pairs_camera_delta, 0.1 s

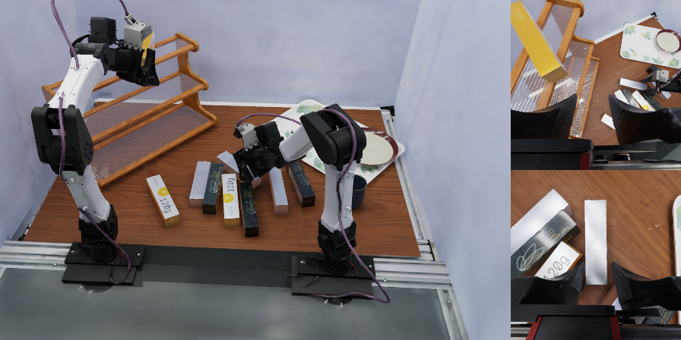R -22 5 1424, -53 7 85, 72 -49 49, 59. L -311 -268 1295, 45 -12 88, 86 35 -39, 64. Camera 1005, 1 -74 -67

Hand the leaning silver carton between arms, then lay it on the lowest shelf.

R: position x=+1 y=+1 z=+0 grip=-39 | L: position x=+0 y=+0 z=+0 rotation rx=+0.1 ry=+0.0 rz=+0.0 grip=+5
